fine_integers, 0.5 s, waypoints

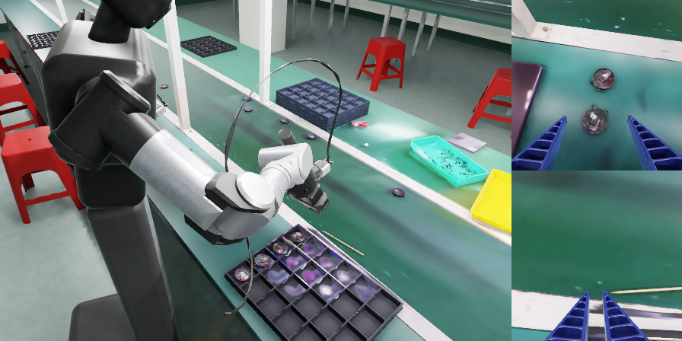R 491 -123 59, 51 19 -84, 48 -87 9, 17. L 97 365 74, 58 34 -74, 50 -86 0, 75. Camera 82 -803 788, 24 76 -60, 95 -30 0
49105,-12255,5905,-28574,-7731,-8667,1709,9709,36502,7418,-26728,-7219,-10289,7462

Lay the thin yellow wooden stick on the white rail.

51037,-16030,5657,-30133,-2507,-8964,1800,9578,36541,7448,-26718,-7207,-10278,7482
